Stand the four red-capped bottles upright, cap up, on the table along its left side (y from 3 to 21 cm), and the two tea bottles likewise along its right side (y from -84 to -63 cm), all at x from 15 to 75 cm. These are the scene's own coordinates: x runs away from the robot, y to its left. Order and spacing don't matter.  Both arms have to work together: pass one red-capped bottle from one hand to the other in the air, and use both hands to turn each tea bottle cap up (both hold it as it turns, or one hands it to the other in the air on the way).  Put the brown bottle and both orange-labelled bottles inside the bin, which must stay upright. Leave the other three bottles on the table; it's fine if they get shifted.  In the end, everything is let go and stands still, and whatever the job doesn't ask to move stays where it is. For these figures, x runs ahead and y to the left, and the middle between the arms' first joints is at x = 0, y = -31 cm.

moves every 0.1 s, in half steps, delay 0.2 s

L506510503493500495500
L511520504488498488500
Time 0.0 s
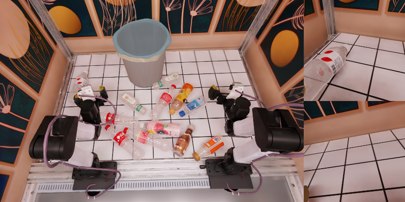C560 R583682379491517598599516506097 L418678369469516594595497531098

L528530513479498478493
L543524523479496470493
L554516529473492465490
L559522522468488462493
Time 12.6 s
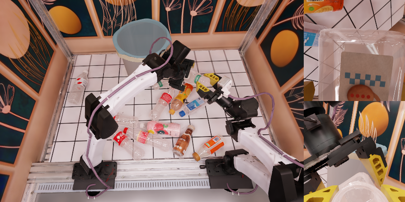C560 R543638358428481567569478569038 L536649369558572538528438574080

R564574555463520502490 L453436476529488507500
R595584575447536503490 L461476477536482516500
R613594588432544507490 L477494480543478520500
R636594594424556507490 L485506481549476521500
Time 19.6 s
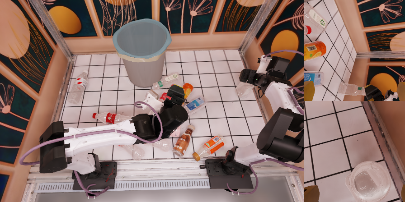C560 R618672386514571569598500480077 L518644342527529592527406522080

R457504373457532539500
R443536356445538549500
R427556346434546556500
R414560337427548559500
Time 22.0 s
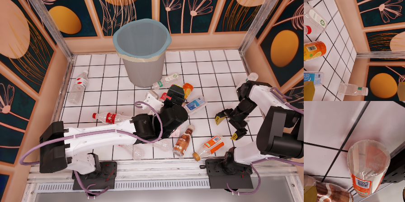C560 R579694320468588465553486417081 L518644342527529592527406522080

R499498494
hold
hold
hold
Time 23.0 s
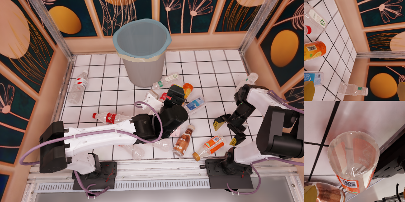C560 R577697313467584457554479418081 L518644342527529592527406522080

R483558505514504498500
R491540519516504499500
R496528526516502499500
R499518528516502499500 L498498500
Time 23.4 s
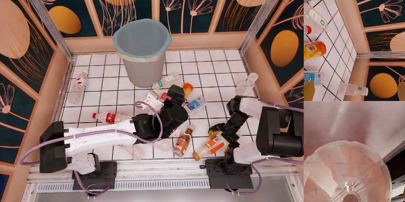C560 R573706306466582455554477419081 L518644342527529592527406522080

R500514526514502498500 L498500500500498502500
R500512524512502500500 L491496494
R500510524512500500500 L486492487501496504500
R498512522512500500493 L477498480501496508500
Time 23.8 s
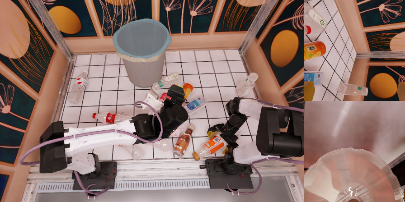C560 R572708307466584457553479418081 L518644342527529592527406522080

R497512516508500499493 L472496473503496509500
R499508508504500499486 L464494472505494509500
R498504500500500500486 L456492470507492509500
R498488500500500500486 L450492469506490511500
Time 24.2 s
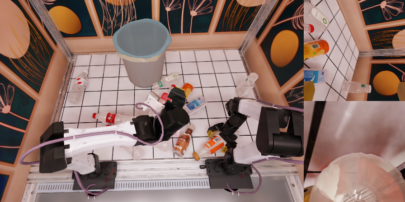C560 R572709309466585459553482417072 L518645340527530591530407522080

R496474499498500500486 L447500469506490513500
R491446507500502502486 L444508470506490515500
R487418514501504506486 L444512470506490515500
R465390553509512516486 L446512473508490515500
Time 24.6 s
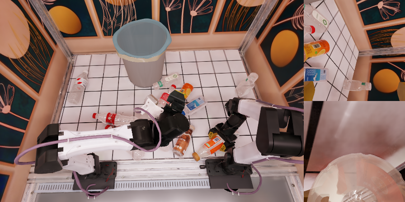C560 R572709308466585459553481418057 L517643335527529592533408519080

R444376576512516526493 L450510473508492514500
R417366606518520538493 L453510478508492512500
R400360623523524546493 L455508480507492507500
R388358635525524555490 L462504487506490501500
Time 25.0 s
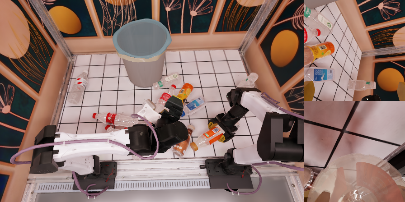C560 R567695319459585468551492414056 L514643330525528593537409518080

R382358642526522559490 L467500492505490495500
R386366633525516557490 L475496502504488487500
R391374626525512555490 L484494509503488480500
R413398603523508546490 L494492523502486474500
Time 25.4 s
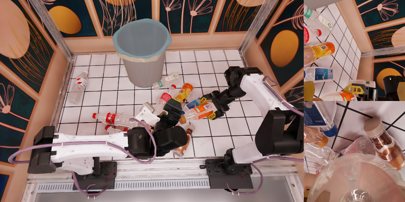C560 R551675341438577485542516411056 L513643328525527593536408517080

R433416586522506538490 L504492537501486468500
R458442558518504525490 L503504555502488478500
R475458540515502517490 L503518567500490488500
R485468530514502513490 L504524560501496496500
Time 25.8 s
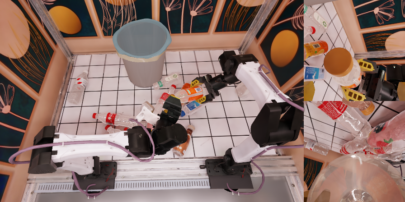C560 R539663354424565492534529411056 L514642331524524594525405518080

R489472529514500511490 L504526547500498502500
R489472529517500509490 L504522527
R489474529517500509490 L500520512
R492478525515500509490 L499516506
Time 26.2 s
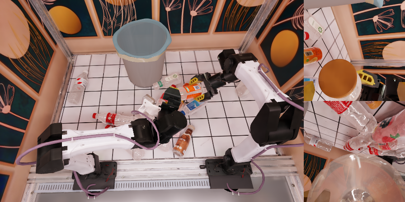C560 R538661355422563493532530410056 L514643340520523595520404519080

R495484515509500506490 L497514504
R497492508 L495514503
R499496504 L495516503
L493516503
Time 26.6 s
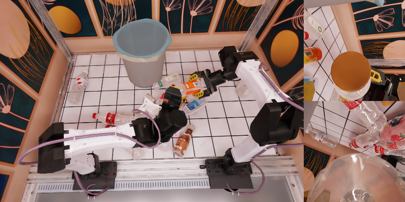C560 R537658358420560496531536412056 L515643341521523595521404519080

L493514503
L496510501
hold
hold
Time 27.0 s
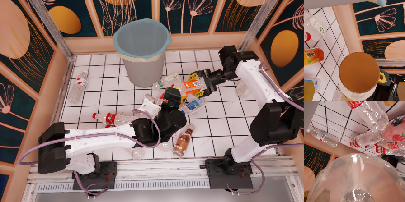C560 R537658359420560497531537412056 L514645341521523595522404519080

hold
hold
L503496519500502502500
L506490538499506504500
L506494548499504506500
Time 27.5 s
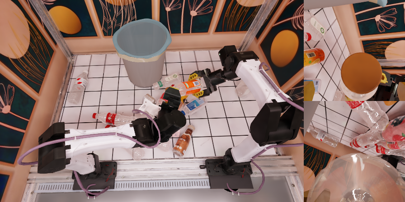C560 R537658359420560497531537412056 L514645341521524595522404519080

L511496544
L516488525
L518478511503504496500
L516472503503504492500
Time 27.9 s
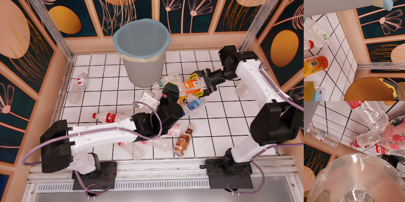C560 R537658359420560497531537412056 L513648348519526595527406521080

L514470502503502492500
L514472502503502492493
L512472502503500492493
L510476502503500494486
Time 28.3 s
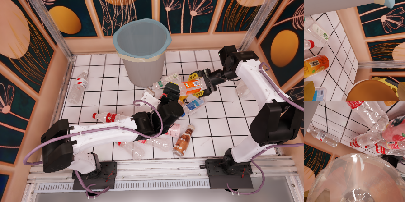C560 R537658359420560497531537412056 L514648349520527594528406520078

L506486501501500496486
L502496500500500498486
L502500500500500500486
L502502500500500500486
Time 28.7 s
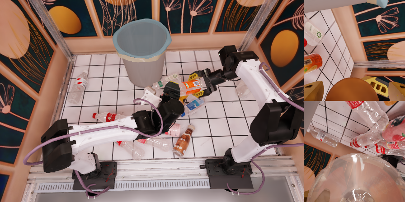C560 R537658359420560497531537412056 L515645349521525595525405519059

L500500498500500500486
L500498498500500500486
R500504498 L500496498500500498486
R500504498 L500496498500500498486
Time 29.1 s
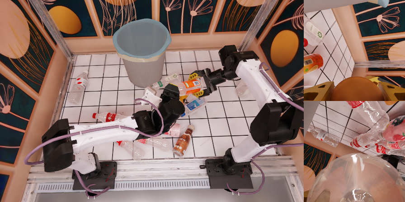C560 R537658359420560497531537412056 L515646349521525595526405519040

R502504498 L500496498500500498493
R502504498 L498496500500500498493
R502504498500500498529 L498496500500500498493
R502502498498500498529
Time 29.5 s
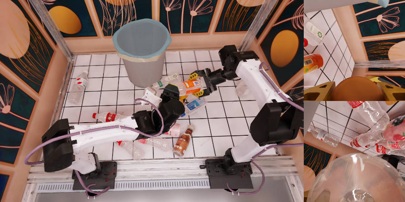C560 R537658359420560497531537412056 L515646349521525595526405519039

R503504496498500498519 L500496500
R503504492496498499500 L500494500
R514496490 L494490499501500494490
R522488490 L488486498503500492490
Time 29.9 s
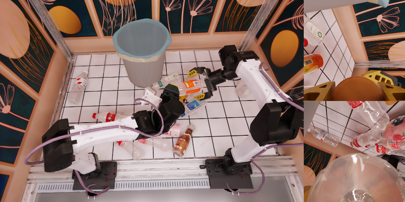C560 R537658359420560497531537412083 L515646349521525595526405519039

R537470498 L476500496500500498490
R549456508506500499500 L465518494499500506490
R538466504 L439518514499498530490
R520482491 L423512538499494551490
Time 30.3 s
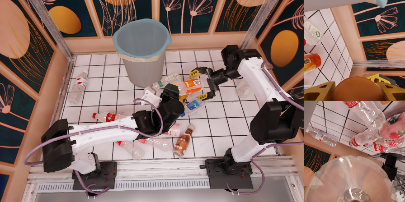C560 R540656359420560496531535412083 L515645349522524595524405519039

R506496487 L414472564499492555490
R504496490 L414440575497492552490
R507500497503498496500 L429388581501498533490
R510506502503498492500 L439362583503502519490
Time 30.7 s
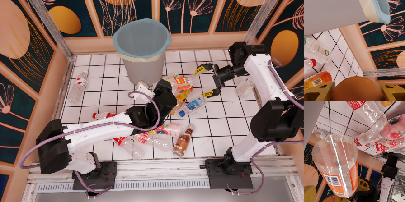C560 R544653360420560498530536412083 L505644357513527596539410520039

R499520480506494475500 L447360584504508513490
R490530454509490459500 L455368588504512513490
R478552425510486441500 L463400595502516525490
R473566406514484431500 L474432603498518538490
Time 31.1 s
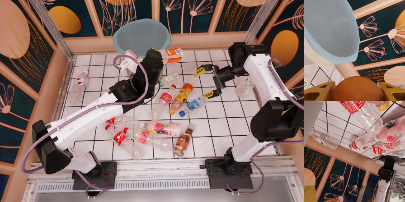C560 R544655358424565496534534412083 L494616372508519598539409515039

R478580403520486428500 L475480609490522561490
R483590410526488429500 L475504611487524577490
R487594412535488435500 L469540612482530594490
R487590419544488445500 L469566612478534608490
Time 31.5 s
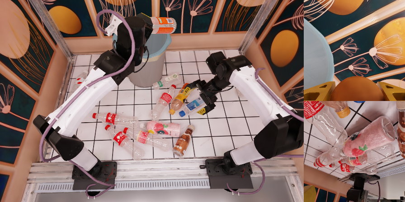C560 R537666339450585486558521421083 L486596390509513599549413507039

R489582423552488458500 L474598607472540615490
R490574429556488471500 L479620602470546619490
R492564440553488485500 L481634588469550612490
R493556446549490496500 L481636578470550604490
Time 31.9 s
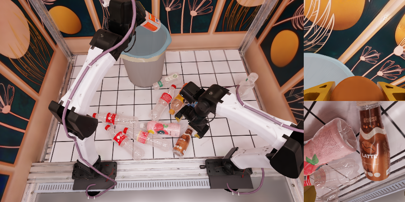C560 R534682317479598491577511437083 L479598409510523597584445504039

R493542468540494503500 L486618557476544583490
R493530483533498508500 L491596541481538564490
R491512505525506510500 L499564518485528540490
R491504515520508512500 L503538509492518523490
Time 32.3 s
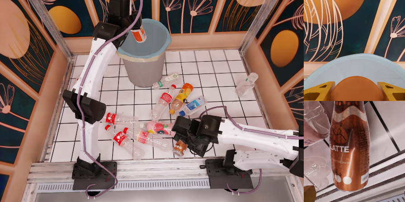C560 R534692303488599505587513452083 L475614422513540591599488491039

R492498521516508511500 L503526505494512511490
R493498517513506508500 L501524504495506507490
R495500515511506508500 L499524504493504505490
R496500513511506508500 L499524506493504503490
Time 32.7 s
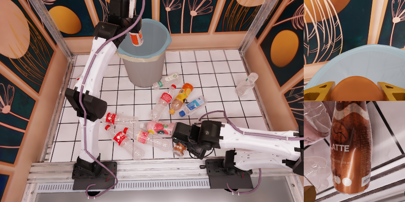C560 R534693303487599510586517452083 L476618423516544589598500482039

R496500511509504506500 L499522506493502503490
R497498508508502503500 L497520506
R497500504 L497516506
R500500502 L498510502
